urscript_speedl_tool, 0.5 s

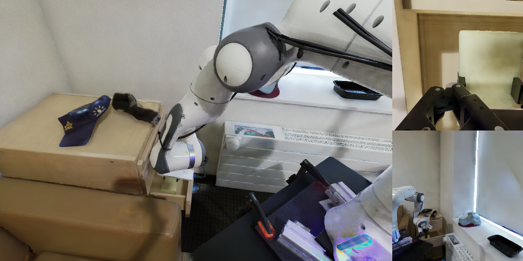R -72 745 537, -17 99 0, -98 -17 8, 57. Camera 485, 4 63 77, 100 -6 0

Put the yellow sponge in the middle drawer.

speedl(in_tool([0.000, -0.008, 0.062, 0.00, 0.00, 0.01]), a=5)
rq_move(208)
